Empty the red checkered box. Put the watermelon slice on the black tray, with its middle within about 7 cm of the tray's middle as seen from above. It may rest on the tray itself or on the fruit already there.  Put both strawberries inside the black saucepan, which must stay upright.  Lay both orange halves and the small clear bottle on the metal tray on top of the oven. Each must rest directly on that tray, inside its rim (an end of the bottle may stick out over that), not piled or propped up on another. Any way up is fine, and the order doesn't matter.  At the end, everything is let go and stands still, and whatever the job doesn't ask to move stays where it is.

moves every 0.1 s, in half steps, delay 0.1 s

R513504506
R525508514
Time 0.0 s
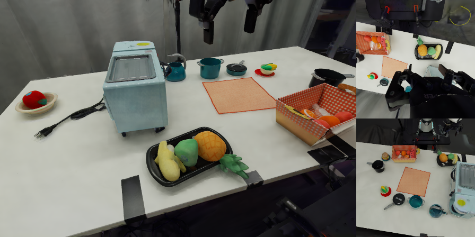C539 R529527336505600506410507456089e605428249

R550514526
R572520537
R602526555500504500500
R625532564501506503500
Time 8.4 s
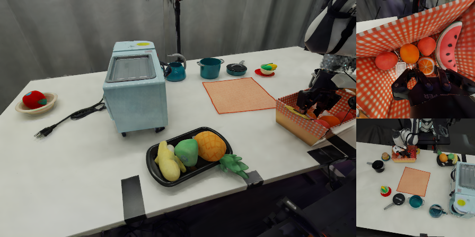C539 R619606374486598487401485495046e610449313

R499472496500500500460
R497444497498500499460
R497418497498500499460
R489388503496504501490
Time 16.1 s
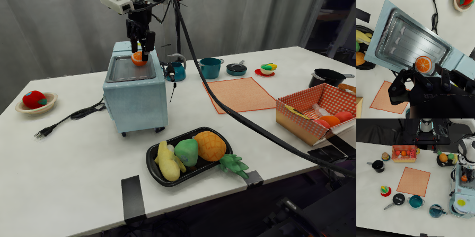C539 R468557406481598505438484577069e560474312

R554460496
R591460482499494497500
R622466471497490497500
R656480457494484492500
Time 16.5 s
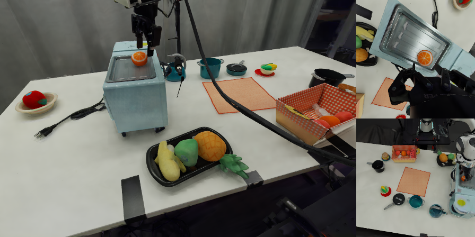C539 R477552407482598505437484576069e564466311

R676494446491480489500
R688506435489478488500
R691514432488476486500
R691520432490476486500
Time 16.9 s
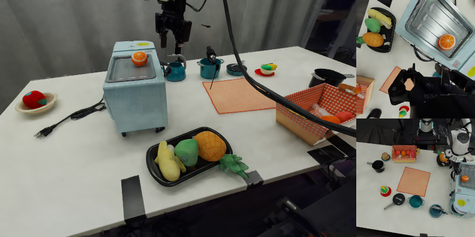C539 R503553401489599498428493569069e574454306

R690524434490474484500
R692526436493474483500
R692526441496474480500
R691524445496474480500
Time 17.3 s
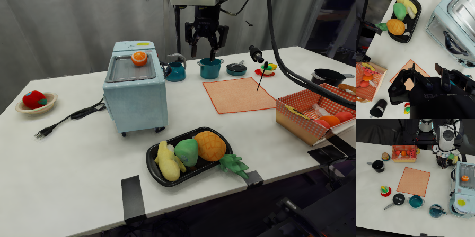C539 R531558392497599490420504560069e584445301

R688522448498472480500
R686522454500472481500
R686522455500472481500
R685522457500472481500
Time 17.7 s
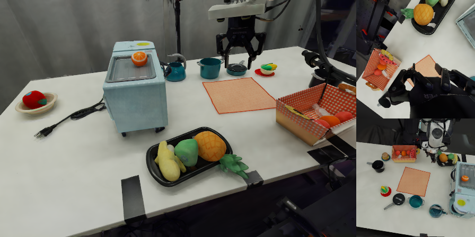C539 R558563384509599486414515549069e591439296

R685522459502472482500
R684522461502472482500
R682520461502472482500
R680522462503474482500
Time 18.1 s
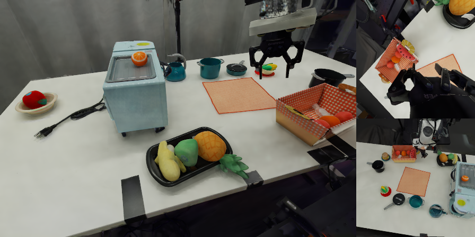C539 R586569376522596485410526536069e597436291

R676522465505476485500
R658522470506480487500
R642520475505484491500
R613518487506490495500
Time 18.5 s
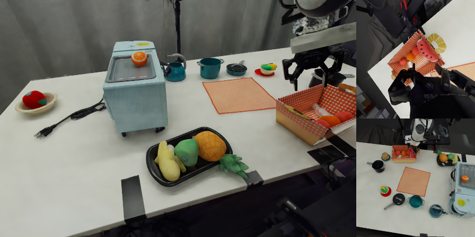C539 R611575369530594487410533528069e602434289

R594516496505492497500
R569514507506494500500
R552512514506496500500
R532506518506496500500
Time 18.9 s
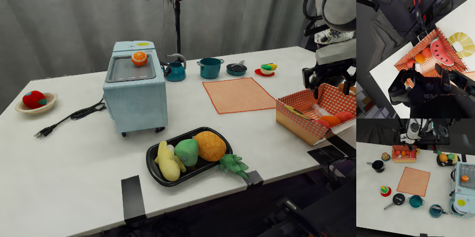C539 R622579365531594487409533526069e604434289

R519500521505496497500
R514498523505496497500
R511496526505496497500
R511494526505498497500
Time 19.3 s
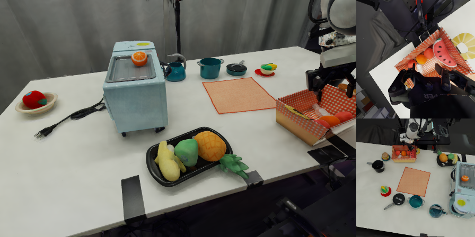C539 R623580364531594487409533526069e605434289

R511494526505498497500
R513494527505498497500
R513494527505498497500
R511494524
R510496522
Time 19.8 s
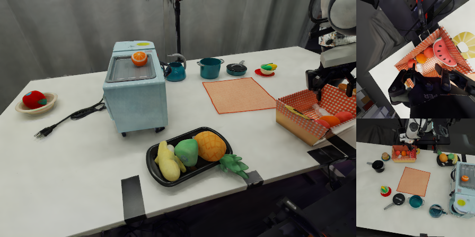C539 R624579366531594489409533525069e605434289

R505498516
R501502509
R499504504
R497504501
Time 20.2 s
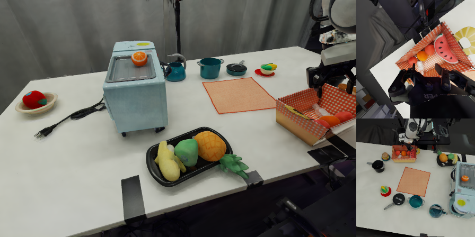C539 R625579368532594490409533525069e605434289

hold
hold
hold
hold
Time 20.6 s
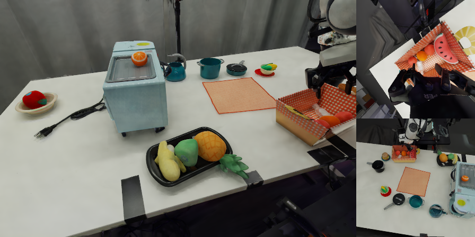C539 R625579368532594490409533525069e604435291

hold
R504510499
R508524500
R516546501
R521568500498502499500
R526582498
R528588496496504499500
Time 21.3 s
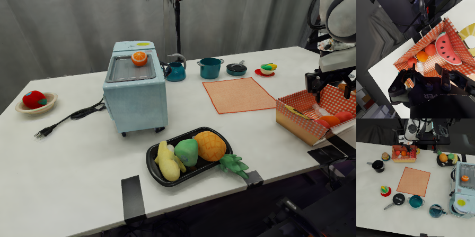C539 R626586367532594489409533525069e604437295

R530582497
R528574498
R525562500
R521554500
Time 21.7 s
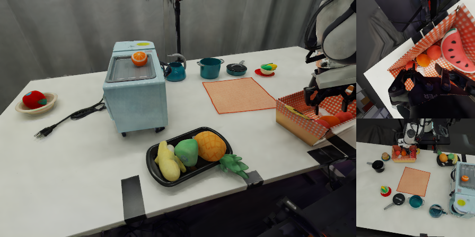C539 R630597366532594487409534525069e602442304

R519544500
R517538499
R515530500
R511524499
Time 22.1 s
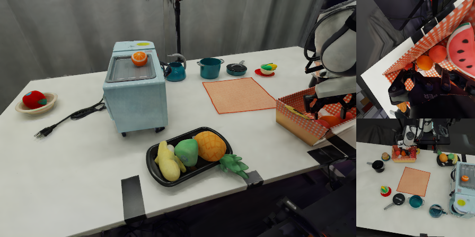C539 R632603366532594487410534525069e602446308

R507516498
R504510493
R504506495
R504504495
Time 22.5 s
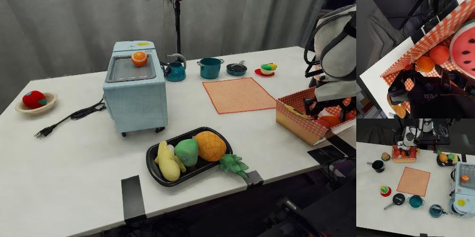C539 R633605365532594487410535525069e602447310

R502502494
R502502494
R502502494
R502502494
R502502494
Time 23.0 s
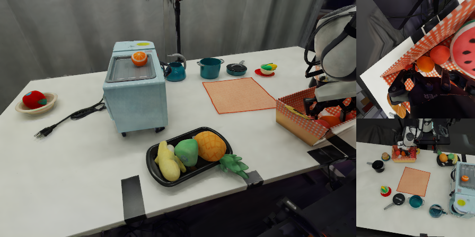C539 R633605366533594488410535526069e602447310

R500502494
R497502495
R495502496
R494500498
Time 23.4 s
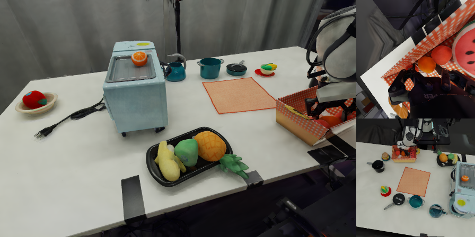C539 R634605365532594488410534526069e602447310

R494500498
hold
hold
hold
